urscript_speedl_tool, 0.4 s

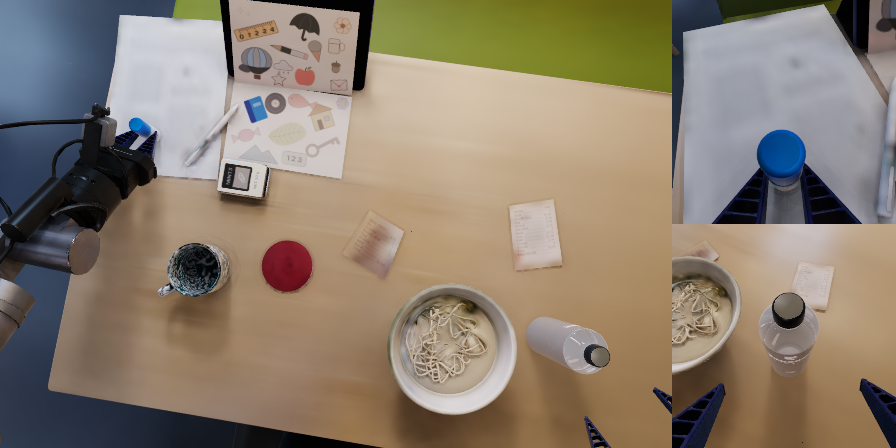R 394 701 -211, -27 70 66, 93 0 38, 103. L -343 867 218, 24 62 75, 95 0 -31, 26. Camera 904, -1 100 6, 100 1 0

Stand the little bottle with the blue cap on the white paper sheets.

speedl(in_tool([0.000, 0.000, 0.000, 0.00, 0.00, 0.00]), a=5) # right
rq_move(1) # right
speedl(in_tool([-0.001, 0.001, 0.001, 0.00, 0.01, 0.00]), a=5) # left
rq_move(129) # left
